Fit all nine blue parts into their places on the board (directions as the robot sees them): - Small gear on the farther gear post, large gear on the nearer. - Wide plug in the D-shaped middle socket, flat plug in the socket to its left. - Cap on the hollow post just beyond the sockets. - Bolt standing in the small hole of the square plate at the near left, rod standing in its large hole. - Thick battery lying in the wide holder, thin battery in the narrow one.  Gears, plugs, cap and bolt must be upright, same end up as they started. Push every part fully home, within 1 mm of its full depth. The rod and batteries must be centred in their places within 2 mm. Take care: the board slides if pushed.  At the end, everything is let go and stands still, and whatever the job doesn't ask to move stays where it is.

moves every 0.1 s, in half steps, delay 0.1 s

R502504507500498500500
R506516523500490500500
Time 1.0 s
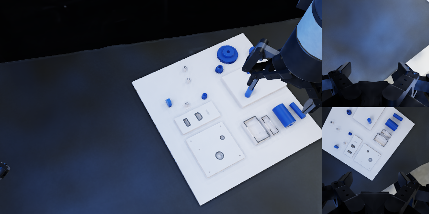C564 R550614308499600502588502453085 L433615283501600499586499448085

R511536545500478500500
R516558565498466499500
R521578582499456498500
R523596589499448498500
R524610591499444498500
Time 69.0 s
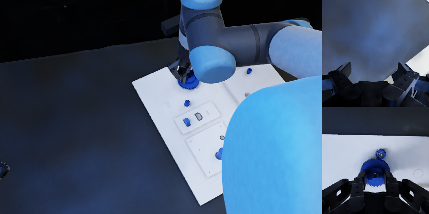C564 R521679359500600500588500547031 L433615283501600499586499448085

R500508500
R500508500
R500508500
R500508500
R501508498
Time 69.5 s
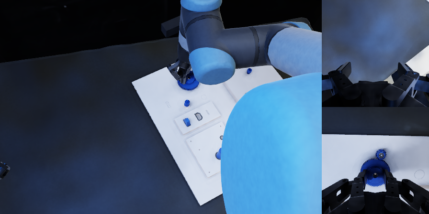C564 R521680359500600500588500547031 L433615283501600499586499448085

R501508498
R501508498
R500506500
R500506500
R500506500
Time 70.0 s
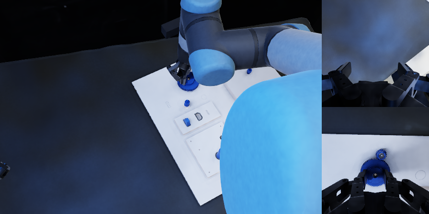C564 R521681359500600500588500547031 L433615283501600499586499448085

R500504500
hold
hold
hold
R501502498500500500514
R500502500500500500511
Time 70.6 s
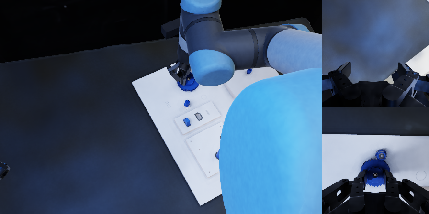C564 R521682359500600500588500547034 L433615283501600499586499448085

R500502500500500500511
R500500500500500500506
hold
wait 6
R500486500
R500474500
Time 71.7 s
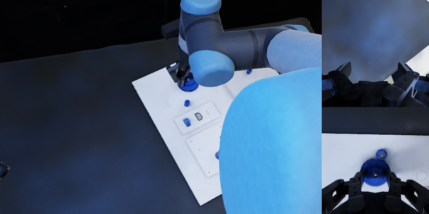C564 R521681359500600500588500547042 L433615283501600499586499448085

R499470502
R499482502
R499492502
hold
hold
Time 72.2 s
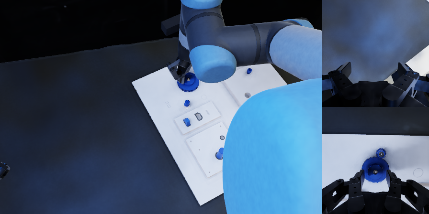C564 R521678359500600500588500547042 L433615283501600499586499448085

hold
R525496520
R591492564500496500500
R676490608500492500500
R738490625498492499500
R744492604498492499500
R684496567
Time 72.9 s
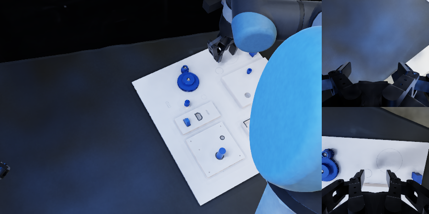C564 R558675380500600500586500551042 L433615283501600499586499448085

R590502526
R524504505
R501506498
R502504501
R502504501
R500504500
R500504500
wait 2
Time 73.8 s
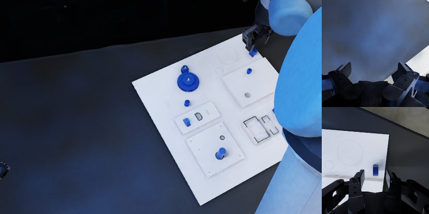C564 R570675383500600500585500553042 L433615283501600499586499448085

hold
hold
R500506500500500500485
R500510500500498500485
R500512500500498500486
R501510498
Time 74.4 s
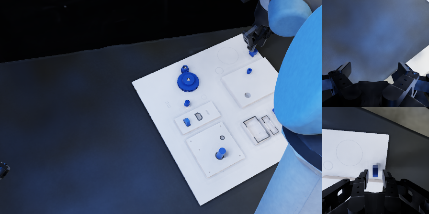C564 R570676383500600500585500553027 L433615283501600499586499448085

R501510498
R501512498
R501512498
R501510498
R501508498
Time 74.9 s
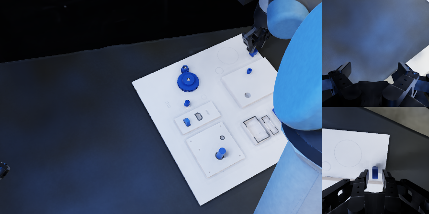C564 R570678383500600500585500553027 L433615283501600499586499448085

R501510498
R499508498
R499508498
R501506498
R501508498
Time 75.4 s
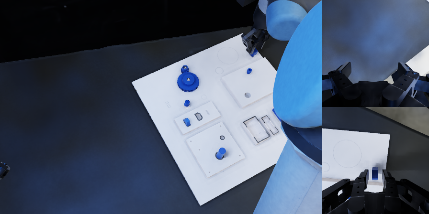C564 R570680383500600500585500553027 L433615283501600499586499448085

R499508498
R499508498
R499508498
R499508498
R499510498
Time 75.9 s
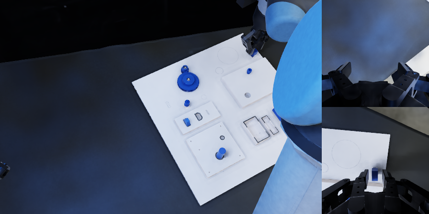C564 R570681383500600500585500553027 L433615283501600499586499448085

R499508498
R499506498
R499504498
R499504498
hold
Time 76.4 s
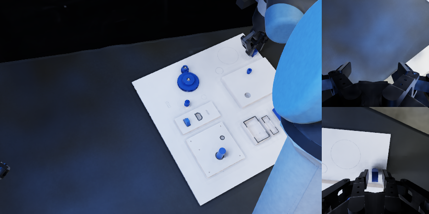C564 R570682383500600500585500553027 L433615283501600499586499448085

hold
hold
R500500500500500500473
R500500500500500500473
R500500500500500500474
R500500500500500500488
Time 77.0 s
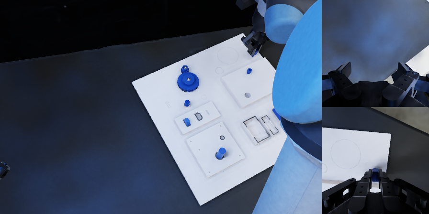C564 R570682383500600499585500553012 L433615283501600499586499448085

R500500500500500500489
R500500500500500500489
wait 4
R500488500
R500476500
R500464500
R499462502
R501464502
R501476502
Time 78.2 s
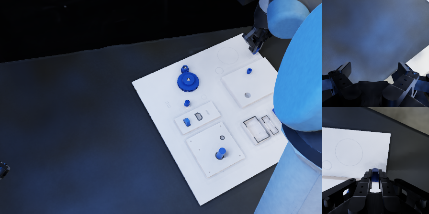C564 R570676383500600499585501553012 L433615283501600499586499448085

R501484502
R501490504
R501490504
R501490504
R501494502
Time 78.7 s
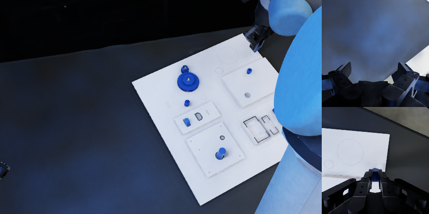C564 R570675383500600499585500553012 L433615283501600499586499448085

R500496500
hold
hold
hold
hold
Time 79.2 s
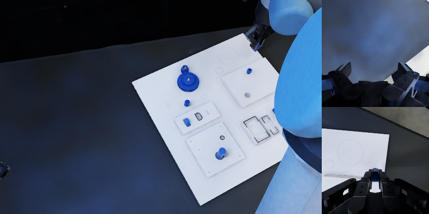C564 R570675383500600499585500553012 L433615283501600499586499448085

R476500482
R414496432500504500490
R344496362500508500490
R302500299500510500490
R311508271502510501490
R351514283502510501490
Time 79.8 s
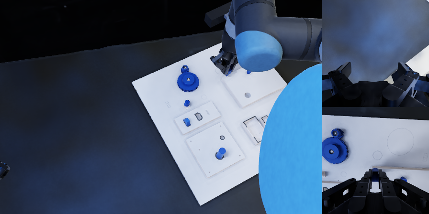C564 R538675351500600499587500549012 L433615283501600499586499448085

R410512345500508500490
R462506428
R491502483
hold
hold
